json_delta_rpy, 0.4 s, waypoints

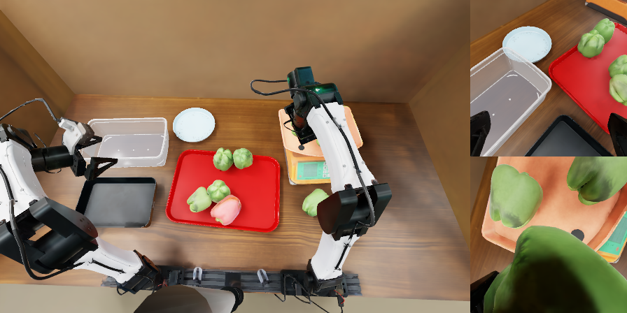R 442 -211 240, 36 -21 -91, -88 -39 -26, 76. L 318 375 272, 54 -60 -59, -73 -69 3, 96. Camera -4 -12 845, 48 2 -88, 3 -100 0

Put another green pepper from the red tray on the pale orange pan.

{"right": {"position": {"x": 19.0, "y": -21.6, "z": -65.6}, "rotation": {"roll": -1.9, "pitch": 13.2, "yaw": 8.6}, "grip": 0.73}, "left": {"position": {"x": 0.1, "y": -0.1, "z": 0.2}}}
